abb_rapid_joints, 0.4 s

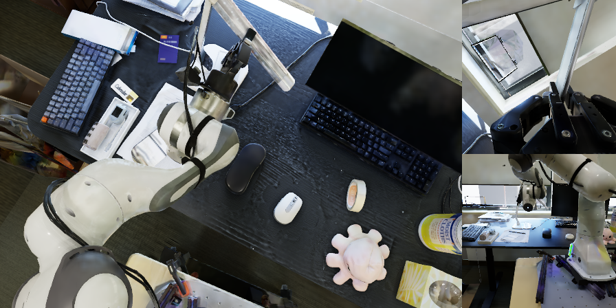R joints 76 54 -57 -109 -125 131 -57, 751 217 309, 97 -14 20, -24 -44 87, 14. Camera 324 84 1044, 19 8 -98, 38 -93 -1
MoveAbsJ [76.0,53.6,-56.9,-109.0,-125.1,131.1,-57.4], vmax, fine, tool0;
g_MoveTo 13.8;

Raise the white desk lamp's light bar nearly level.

MoveAbsJ [80.6,50.7,-57.0,-113.1,-114.8,133.5,-69.8], vmax, fine, tool0;
g_MoveTo 0.0;
